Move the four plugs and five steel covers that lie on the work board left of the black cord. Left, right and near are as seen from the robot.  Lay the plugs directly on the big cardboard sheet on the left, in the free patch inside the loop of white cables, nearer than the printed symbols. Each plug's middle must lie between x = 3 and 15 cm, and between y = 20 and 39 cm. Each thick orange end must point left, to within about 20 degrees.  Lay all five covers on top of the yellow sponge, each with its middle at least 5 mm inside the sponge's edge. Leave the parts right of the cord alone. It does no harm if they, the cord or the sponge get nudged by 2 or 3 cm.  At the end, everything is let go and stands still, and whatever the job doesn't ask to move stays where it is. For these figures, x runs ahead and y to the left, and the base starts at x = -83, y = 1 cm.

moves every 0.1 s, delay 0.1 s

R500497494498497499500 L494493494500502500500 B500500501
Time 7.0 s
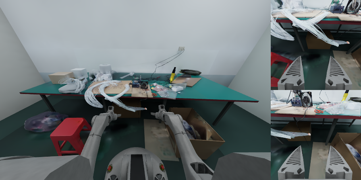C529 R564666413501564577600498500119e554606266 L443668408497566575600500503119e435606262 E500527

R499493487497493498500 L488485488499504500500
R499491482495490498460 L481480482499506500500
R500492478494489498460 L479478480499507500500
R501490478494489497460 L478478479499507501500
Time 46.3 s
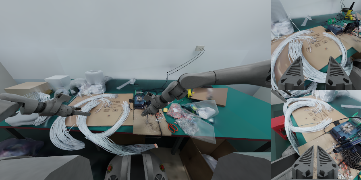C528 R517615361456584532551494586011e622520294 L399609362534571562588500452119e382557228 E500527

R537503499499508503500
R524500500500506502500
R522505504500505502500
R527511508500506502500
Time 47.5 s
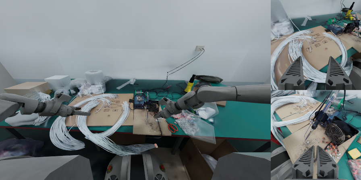C528 R543629367458582539567499574011e630528276 L399609362534571562588500452119e382557228 E500527

R503510503e499493505
R501501510
R501501508
R502504504
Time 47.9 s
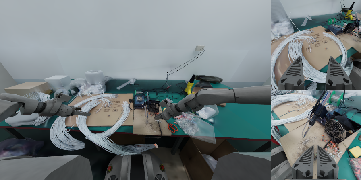C528 R545632368458582539568499573011e630527277 L399609362534571562588500452119e382557228 E500527

R502506502500501500500
R501506501
R501506502e499492506
R502505502e499490506
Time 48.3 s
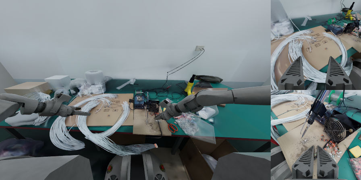C528 R546637366458583538568500573011e630526278 L399609362534571562588500452119e382557228 E500527

R500495509
R499494507
R500497504
R500498503
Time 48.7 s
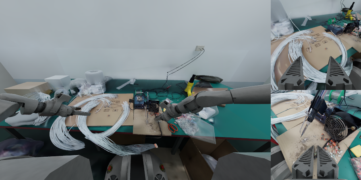C528 R545636368458582539568500573011e629525279 L399609362534571562588500452119e382557228 E500527

R500498503
R500498502
R500499502
hold
hold
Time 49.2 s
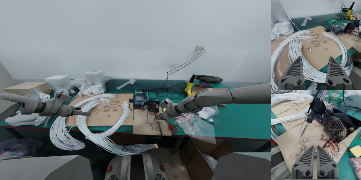C528 R545635369458582540568499573011e629524279 L399609362534571562588500452119e382557228 E500527

hold
Re498487506
hold
R499493507
hold
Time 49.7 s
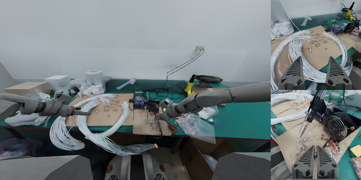C528 R545634370458581540568499573011e629522280 L399609362534571562588500452119e382557228 E500527

R502504496
R502503497
hold
hold
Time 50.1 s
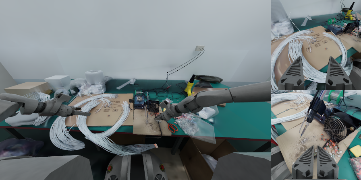C528 R546636368459582540568499573011e629522280 L399609362534571562588500452119e382557228 E500527

hold
hold
hold
R500503499499501501500
R499505499
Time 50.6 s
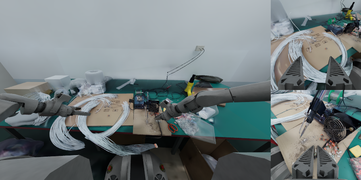C528 R546635369458582540569500572011e629521281 L399609362534571562588500452119e382557228 E500527

R499507499
R499507498
R499505499
R499504499
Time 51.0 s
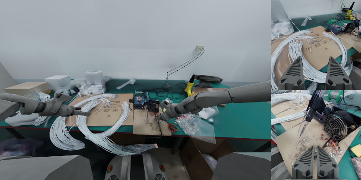C528 R545637369458582539569501572011e629522281 L399609362534571562588500452119e382557228 E500527

R500504500
R500503500
R500502500
R500502500
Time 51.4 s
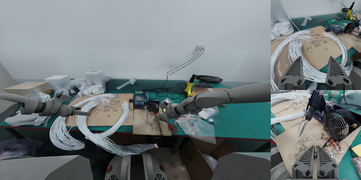C528 R545638368458582539569501572011e629522282 L399609362534571562588500452119e382557228 E500527

R500502500
hold
hold
hold
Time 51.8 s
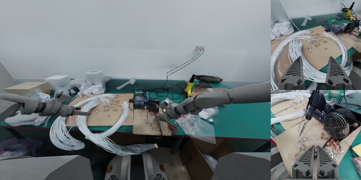C528 R545639369458582539569501572011e629522282 L399609362534571562588500452119e382557228 E500527

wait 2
R500501501
hold
R500502500
hold
R500501500500500500495
R500501500500500500495
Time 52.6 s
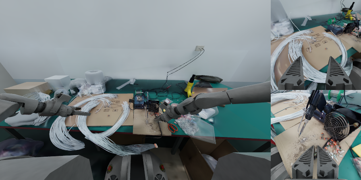C528 R545639369458582539569501572007e628522282 L399609362534571562588500452119e382557228 E500527

R500501500500500500495
hold
hold
hold
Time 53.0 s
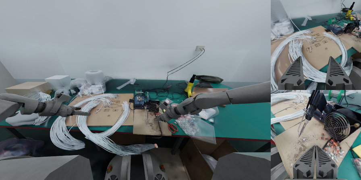C528 R545639369458582540569501572002e628522282 L399609362534571562588500452119e382557228 E500527

R501500499500500500508
R501498499
R500496500
R500494499
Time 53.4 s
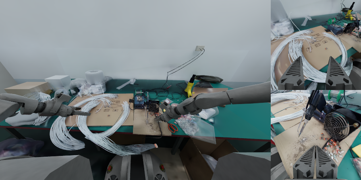C528 R546639369458582540569500572002e629522281 L399609362534571562588500452119e382557228 E500527

R499492499
R498489498
R498487498
R497491498
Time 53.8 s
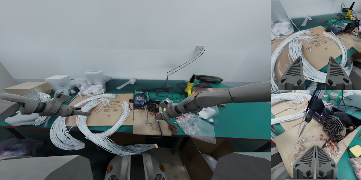C528 R546635369459582540569499572002e629522281 L399609362534571562588500452119e382557228 E500527

R498495498
R498498497
R497499497
R497500496
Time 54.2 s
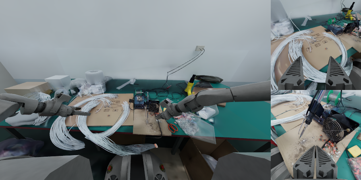C528 R546634370459582540569499572002e629521280 L399609362534571562588500452119e382557228 E500527

R497500496
R498500498
hold
hold
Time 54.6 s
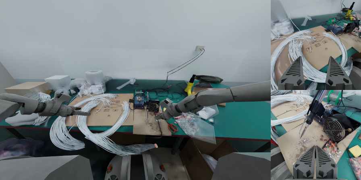C528 R546634369458582540569500572002e629521280 L399609362534571562588500452119e382557228 E500527

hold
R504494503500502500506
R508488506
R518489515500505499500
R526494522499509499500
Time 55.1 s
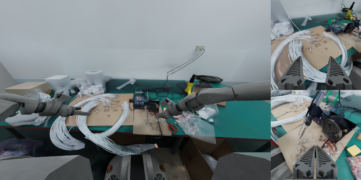C528 R548632370459582540571501570000e629521279 L399609362534571562588500452119e382557228 E500527

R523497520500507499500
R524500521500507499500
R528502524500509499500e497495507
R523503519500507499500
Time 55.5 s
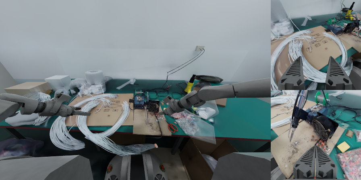C528 R558631379465583544579502561000e629520280 L399609362534571562588500452119e382557228 E500527

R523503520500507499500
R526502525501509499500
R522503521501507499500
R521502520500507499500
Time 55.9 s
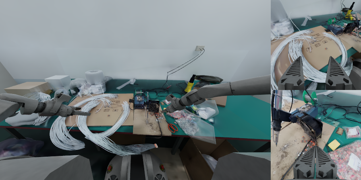C528 R566632387470583547585500553000e628519283 L399609362534571562588500452119e382557228 E500527

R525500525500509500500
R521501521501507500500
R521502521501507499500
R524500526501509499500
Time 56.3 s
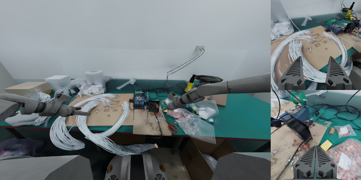C528 R575631396475583550590501543000e626519286 L399609362534571562588500452119e382557228 E500527

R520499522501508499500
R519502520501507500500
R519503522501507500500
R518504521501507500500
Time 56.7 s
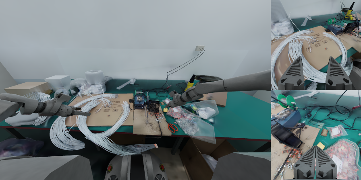C528 R582631404480582553594501534000e625519289 L399609362534571562588500452119e382557228 E500527

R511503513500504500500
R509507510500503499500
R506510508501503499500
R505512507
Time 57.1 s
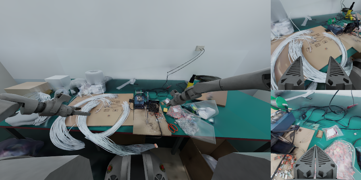C528 R585633408483582555596500529000e623521292 L399609362534571562588500452119e382557228 E500527

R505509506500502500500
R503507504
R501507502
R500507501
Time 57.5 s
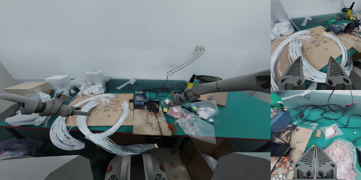C528 R586636409484582555596500528000e622522294 L399609362534571562588500452119e382557228 E500527

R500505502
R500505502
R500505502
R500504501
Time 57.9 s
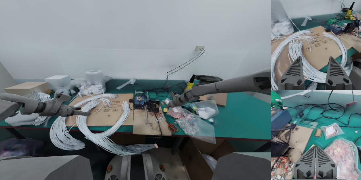C528 R586638409484582555596500528000e622523294 L399609362534571562588500452119e382557228 E500527

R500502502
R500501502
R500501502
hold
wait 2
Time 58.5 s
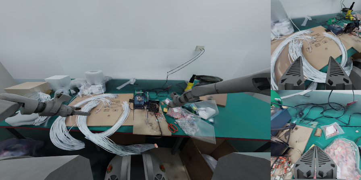C528 R586639410484582555596500528000e622523294 L399609362534571562588500452119e382557228 E500527

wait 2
R500497500
R500495500
R500490500
R500486500
R499482495500498499540
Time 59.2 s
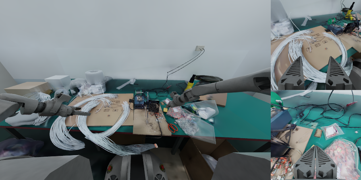C528 R586636410484582555596500528000e623522293 L399609362534571562588500452119e382557228 E500527

R498480490500497499540
R495484478499494499530
R492488470499491499510
R489490467499489499500
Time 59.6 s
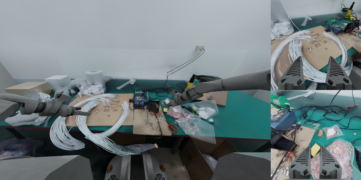C528 R583631402480583552593500536044e626519288 L399609362534571562588500452119e382557228 E500527

R488492467499489500500
R488494466499489500500
R488496467499490500500
R488496469500490500500
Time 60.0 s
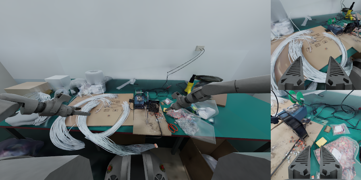C528 R579630388473584547587500550044e629519279 L399609362534571562588500452119e382557228 E500527

R489497472501490500500
R490497477501492501500
R492496482500494501500
R494497487500496500500
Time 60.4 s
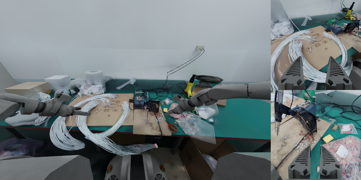C528 R576629378467584544580500560044e632522271 L399609362534571562588500452119e382557228 E500527

R495498489500496500500
R496499490500496500500
R497499491
R497499493500498500500
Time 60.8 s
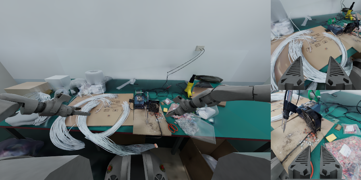C528 R574629374465584542577500563044e632524267 L399609362534571562588500452119e382557228 E500527

R497499494
R498500494500498500500
R498500493
R498500494500498500500
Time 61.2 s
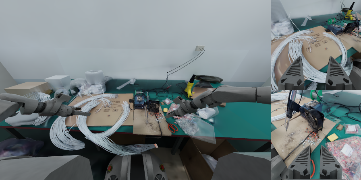C528 R574629371464584541576500565044e632525265 L399609362534571562588500452119e382557228 E500527

R498499496
R499499498
Re500506497
R499501498e500505497
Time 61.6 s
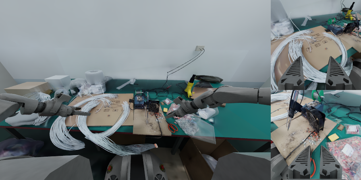C528 R573628372464583542575500566044e632526264 L399609362534571562588500452119e382557228 E500527

R499504495
R500502497
R500498501
R501499502
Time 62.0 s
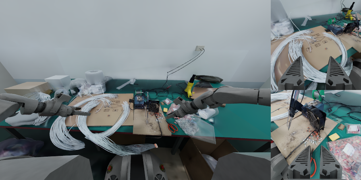C528 R573630370464584540575501566044e632527263 L399609362534571562588500452119e382557228 E500527

R500499502
hold
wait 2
R497500500500496498500
R494500500500493496500
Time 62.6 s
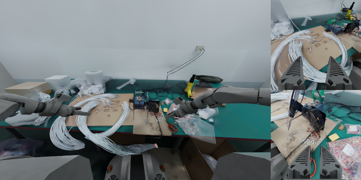C528 R573629370464584540574499567044e632525265 L399609362534571562588500452119e382557228 E500527

R488500499499488493495
R484501498498484492495
R481502496497481491492
R483503496497481491492
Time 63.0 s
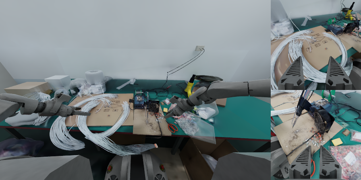C528 R567628370465588532559494581037e630517275 L399609362534571562588500452119e382557228 E500527

R483502498497481492492
R484502498497481492492
R484503498497481493492
R483503498497481494492e484491529
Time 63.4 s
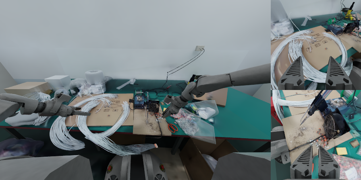C528 R560628369468593520534492594023e625509288 L399609362534571562588500452119e382557228 E500527

R483503499497481494494
R483504497496481495500
R483505498496481496500
R483505499496481496500
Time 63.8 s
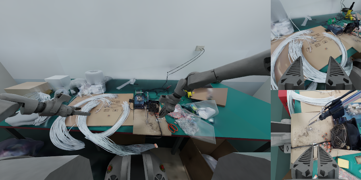C528 R554629369471595508508494600017e617507298 L399609362534571562588500452119e382557228 E500527

R483508498496480496500
R483510498497481497500
R489508498498488499500
R494509498498494500500
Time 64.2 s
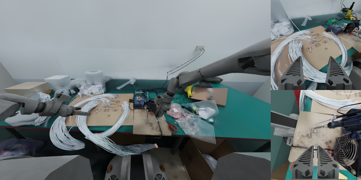C528 R548632368474597498484498599017e610507306 L399609362534571562588500452119e382557228 E500527

R496509499499496500500
R496510499499496500500
R496508500499496500500
R497506500499497499500
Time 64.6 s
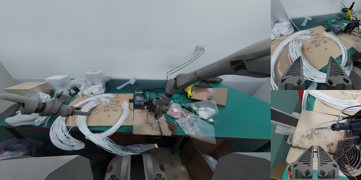C528 R546635368474597495479499598017e608509309 L399609362534571562588500452119e382557228 E500527

R498504499
R499504499
R500505500
R500504501
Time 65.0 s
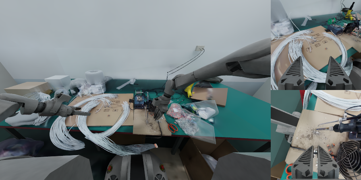C528 R546637367475597494477500597017e607510310 L399609362534571562588500452119e382557228 E500527

R500503502
R500502503
R500502503
R499501502
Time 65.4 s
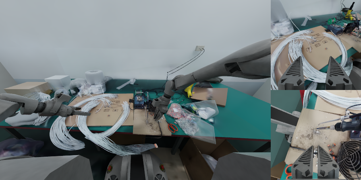C528 R546638367475597494477500597017e606511310 L399609362534571562588500452119e382557228 E500527

hold
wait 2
R499501502500499501500
R499501503
R500503501
